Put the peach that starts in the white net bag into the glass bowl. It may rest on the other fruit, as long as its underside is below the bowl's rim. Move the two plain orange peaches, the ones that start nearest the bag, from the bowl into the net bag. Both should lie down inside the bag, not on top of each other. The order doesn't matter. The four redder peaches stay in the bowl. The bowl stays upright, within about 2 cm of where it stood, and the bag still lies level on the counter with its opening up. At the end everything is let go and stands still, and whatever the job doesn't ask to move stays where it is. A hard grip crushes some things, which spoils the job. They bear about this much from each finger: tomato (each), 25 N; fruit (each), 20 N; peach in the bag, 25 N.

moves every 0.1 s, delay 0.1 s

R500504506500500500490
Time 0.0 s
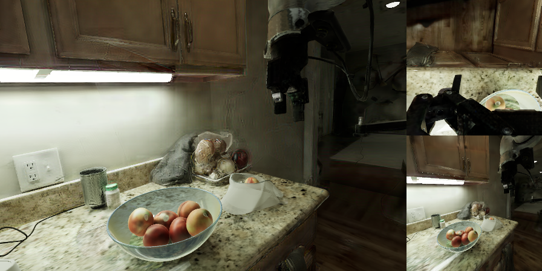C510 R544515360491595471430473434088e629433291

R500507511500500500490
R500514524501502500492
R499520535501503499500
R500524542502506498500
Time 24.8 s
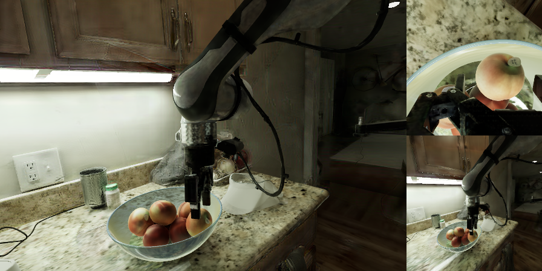C510 R495572373498599486469486406082e579448318

R491521495498498504500
R492511498499499505500
R493505501499499505500
R494502501499499505500
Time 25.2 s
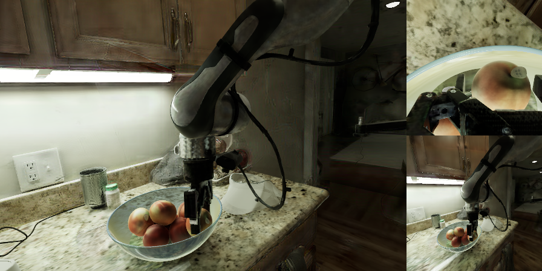C510 R494579371499599484470485406082e576450320

R494502501499499505500
R494502501499499505500
R496502501499500504500
R499503501
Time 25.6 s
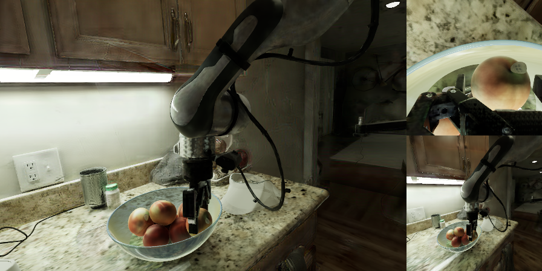C510 R492579372496599484471484406082e576450320

R501502500
R501502499
R501501498500500500481
R501500498500500499481
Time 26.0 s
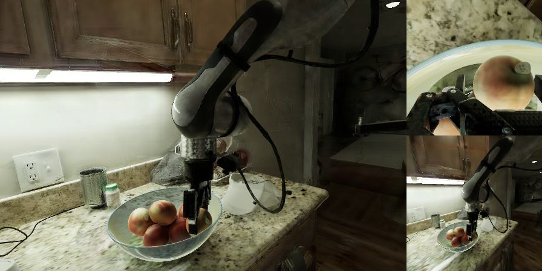C510 R492580372495598484471483406081e576451321

R501500499500500499484
R501499500500500499495
hold
hold
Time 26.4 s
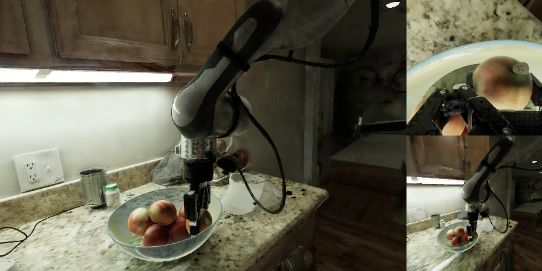C510 R492580372495598483471483406064e576450321

R501495500
R501491500
R501480500
R501468500
R501452500
R502441500
R504445500
R506455500
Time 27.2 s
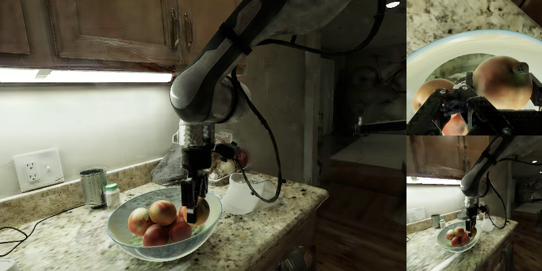C510 R491570371493598483472482406064e579448319

R507471500501501497500
R507484500501501497500
R507491501501501497500
R507493501500501496500
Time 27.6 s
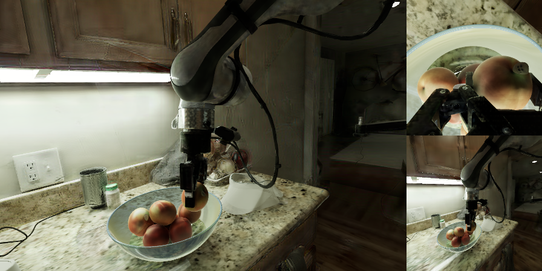C510 R491562371492598483473481406064e582445317

R507493501500501496500
R507493501500501496500
R504493501
R502493501
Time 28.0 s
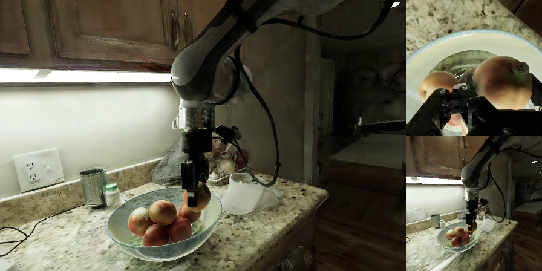C510 R492562372494598483472482406064e583445317

R500495500
R499498499
hold
hold
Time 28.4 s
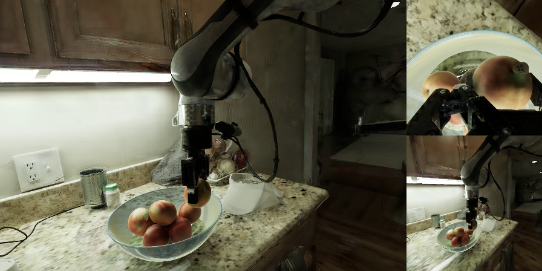C510 R493560372495598483471482406064e583445317

hold
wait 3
R504502505
R508502510
R516502520501501500500
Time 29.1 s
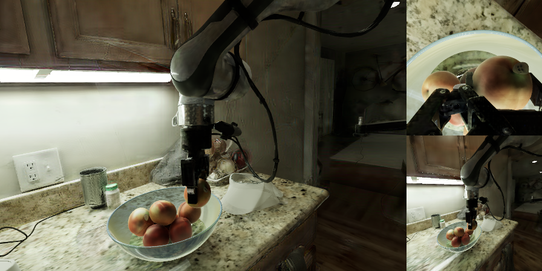C510 R493560372496598483471483406064e583445317

R523502528
R528502534501502500500
R530502536501502500500
R531502536501503500500
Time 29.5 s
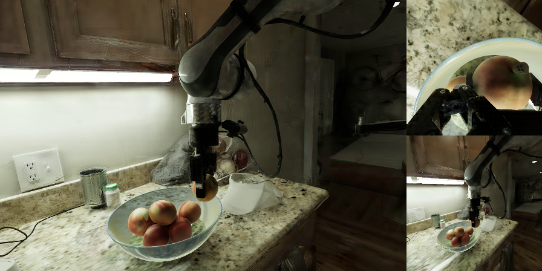C510 R499560380496599485467484407064e584445318

R531503534502504500500
R530503533502504500500
R530503533502505500500
R529503534502505500500
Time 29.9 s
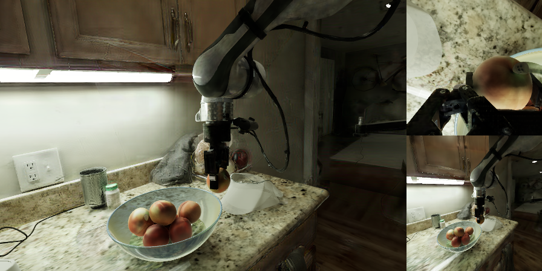C510 R508560391497599487460487409064e586445320

R529503535503505500500
R528503536503505500500
R527504537503505500500
R526504538503505500500
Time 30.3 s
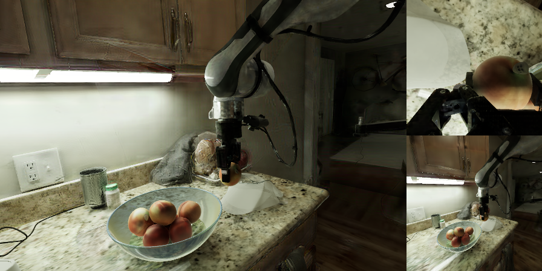C510 R518560401497599489453489412064e588445322

R525505540504506500500
R524505542504506500500
R523506543504506500500
R523506544505506500500
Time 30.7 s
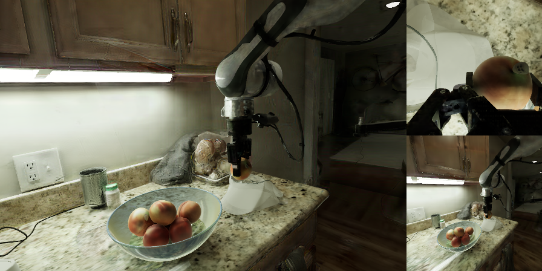C510 R527560411498600491447492416064e589445324

R523506545505506500500
R523506545505506500500
R522506545505507500500
R522508546505507500500
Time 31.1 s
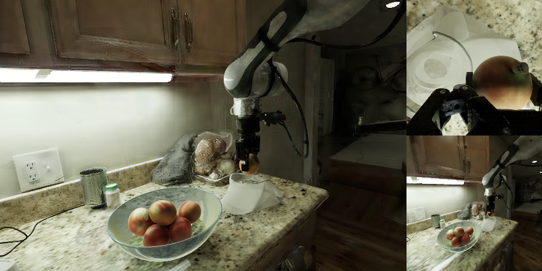C510 R536560421499600494441495420064e589447328

R522510546505507500500
R521517545505506500500
R520523544504505500500
R515533537503504500500
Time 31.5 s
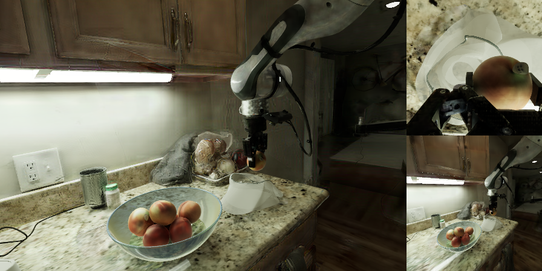C510 R545561432501600497435498424064e589449332

R510541532503502501500
R503548524503501502500
R498551518502500503500
R494552513501499504500
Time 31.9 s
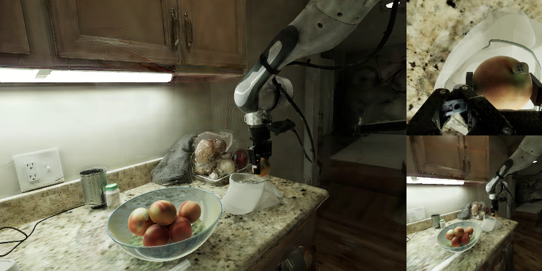C510 R550571438503600499432501426064e587454337

R493552510501498504500
R494545508501498504500
R495539507502498505500
R495526507502499505500
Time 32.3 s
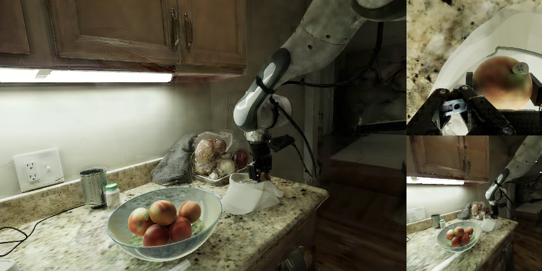C510 R550585438504600498432502426064e583459341

R495515507501499505500
R495508506501499505500
R495505507501499505500
R495505507501499505500
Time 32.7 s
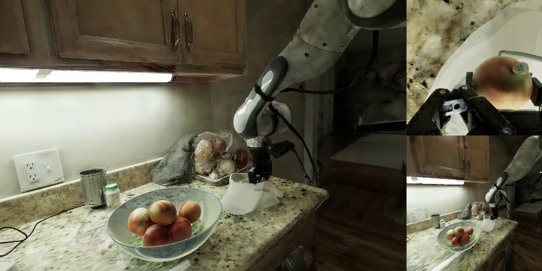C510 R550589438505600499432502426064e582461343

R495505506501499505500
R497505505501499504510
R498505504501499503510
R498504502500499501508
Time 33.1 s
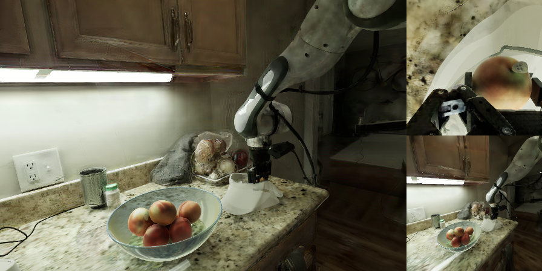C510 R549589440501600500433500426070e583462344

R499503500
R499503499
R499502499
R500496500
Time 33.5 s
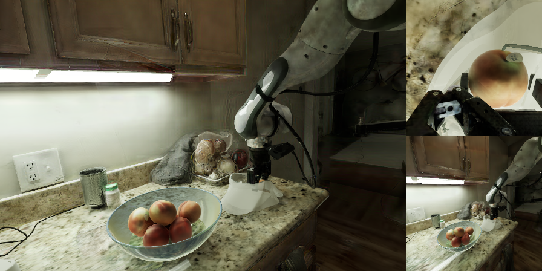C510 R549590440500600500433500426074e583462344

R501490500
R501474499
R502460498
R504443495
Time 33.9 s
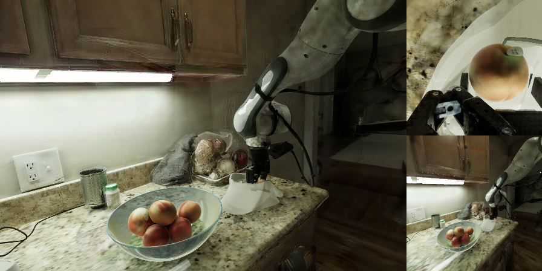C510 R548589441499600501433500425074e583462344

R506431492
R508437490
R509448488498501497500
R510469487498501496500
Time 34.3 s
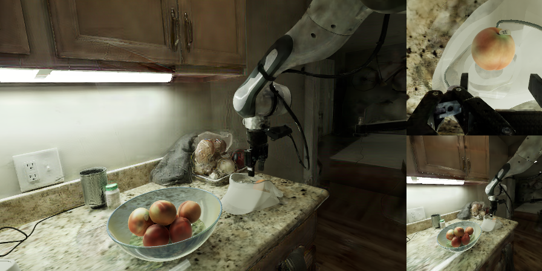C510 R546572443496600501434498425074e587456340

R510484488498501496500
R510494488498501495500
R510496489498501495500
R510496489499501495500
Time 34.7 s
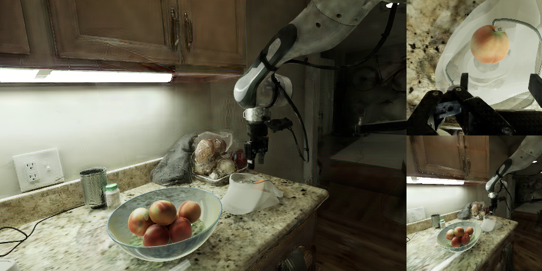C510 R546567443495600501434498425074e588454338

R510496489499501495500
R508496490499502496500
R506496491499502498500
R504496494
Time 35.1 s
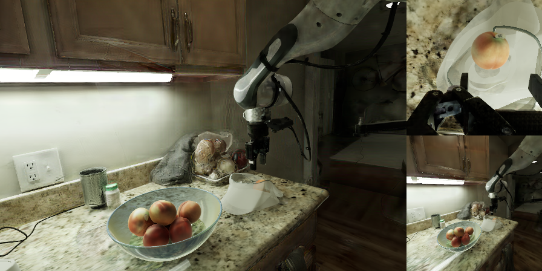C510 R548567441499600500434500425074e588454338

R503497496
R501498498
R500500500
hold
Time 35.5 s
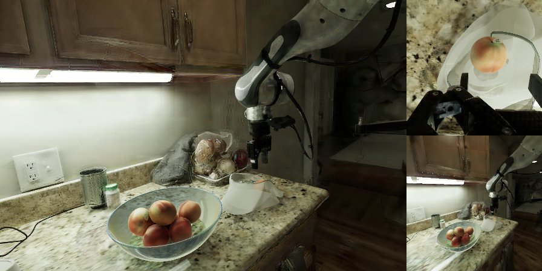C510 R549566440500600500433500426074e589452336

R499501501
R499501502
R499501502
R499501502
R499501502
R499501502
R499501502
R493501498500499500515
R488500494500498500515
R477499486500494500511
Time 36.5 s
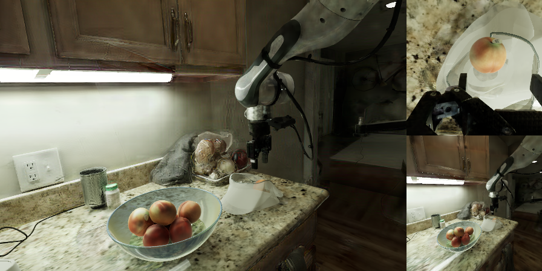C510 R549566439500600500433500426082e588452336

R469498479500489500500
R465497474500483500500
R465495472500477500500
R468494472500474500500
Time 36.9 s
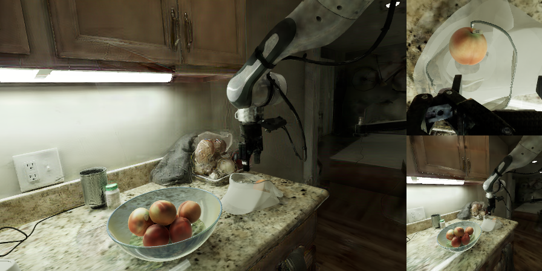C510 R539566434500600500441500419088e586452334

R470494472500472501500
R471494472500472501500
R471494472500471501500
R471494472500471500500
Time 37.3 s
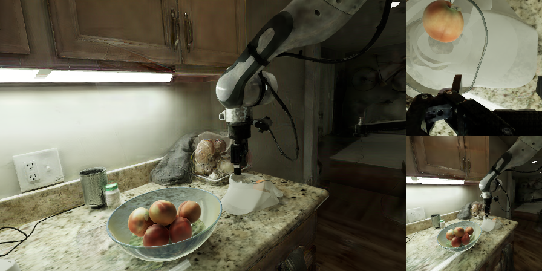C510 R528565426500600500464500407088e585451332

R470495472500471500500
R470495471500471500500
R470495471500471500500
R471494472499471500500
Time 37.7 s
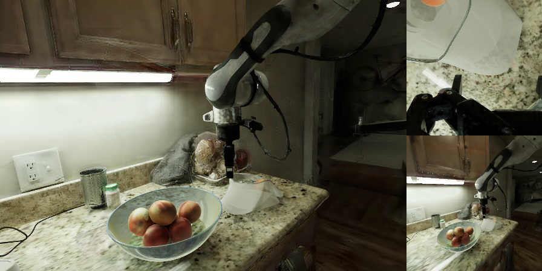C510 R517564418501600500491500400088e583451330

R471494473499471500500
R470494474499471500500
R469493475499471500500
R468493475499471500500
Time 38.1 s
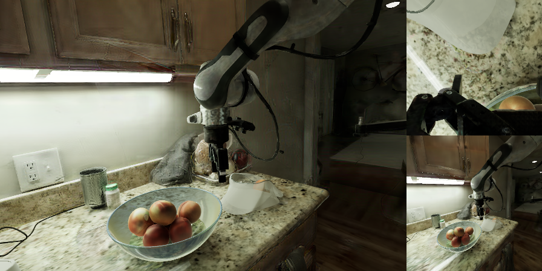C510 R508563409500600500518500402088e582450328

R467493476500471500500
R467494478500472500500
R469495480499474500500
R475497485499479500500
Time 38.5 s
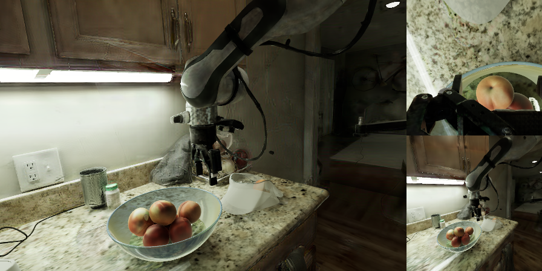C510 R498562401500600500544500410088e580451326

R478498490499484500500
R481500493499488500500
R482502495499491500500
R483502496499492500500
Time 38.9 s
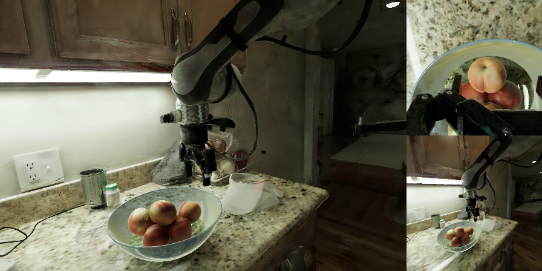C510 R492560396500600500556500417088e579451325

R485502497500493499500
R487502498500494499500
R487502498499495500500
R487502498499496500500
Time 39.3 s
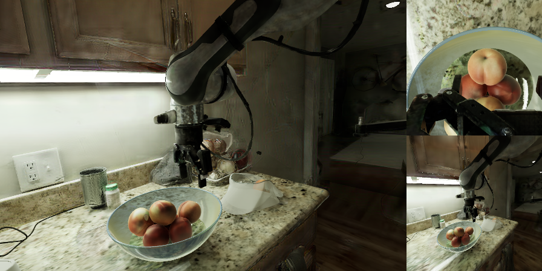C510 R489560394500600501560500420088e578451325

R487502498499497500500
R489502500499497500500
R491502501
R493503502
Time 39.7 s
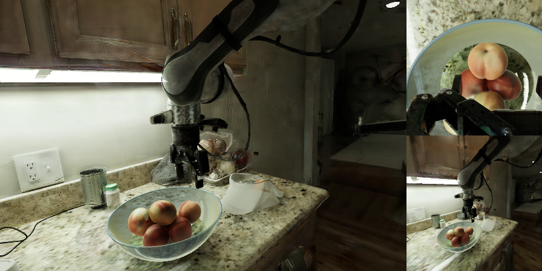C510 R487560393500600501561500420088e577452325

R494503503
R495503503
R495502502
R496502502
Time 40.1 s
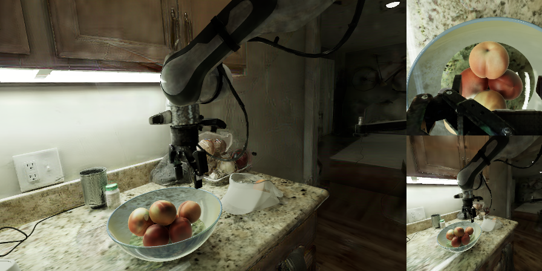C510 R486560393500600500561500421088e576452325

R498501501
hold
hold
hold
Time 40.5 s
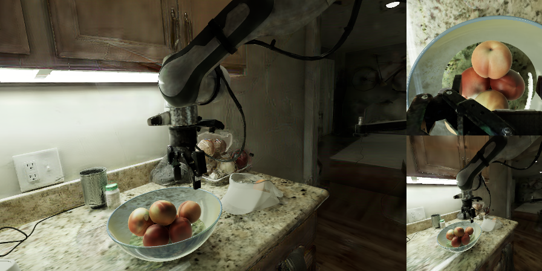C510 R485561393500600500562500422088e575454326

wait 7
R500499498
R500499498
R500504498
R500508499
R499520500
R498531501
R496540502
R494545504
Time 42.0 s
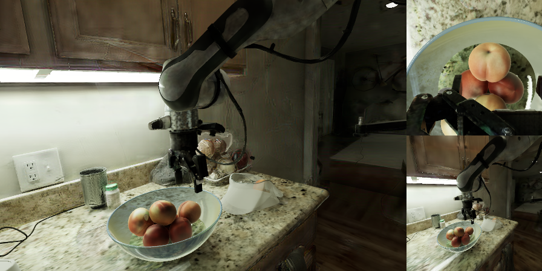C510 R486565393502600499562498422088e575455327

R495546504
R496546503
R497538502
R497531502
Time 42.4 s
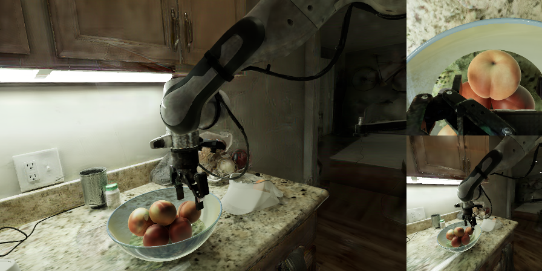C510 R486577393502600498562497422088e571459329

R497519502502500502500
R496511503502500502500
R496506503502500503500
R495504503502500503500
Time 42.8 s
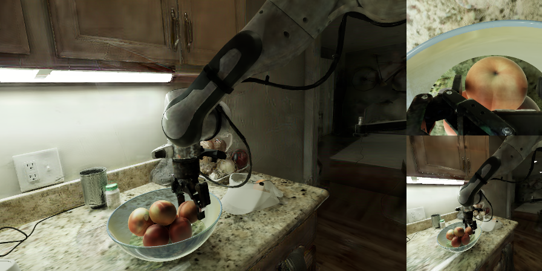C510 R487582392503600498562497422088e570461330

R496504503502500503500
R496504502502500502500
R497504501
R498503501
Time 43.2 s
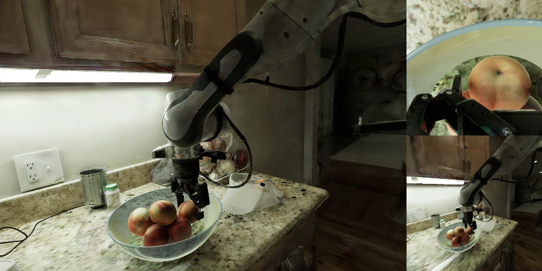C510 R486583393501600499562499422088e570461330

R499502501
hold
R500501500500500500479
R500501500500500500479
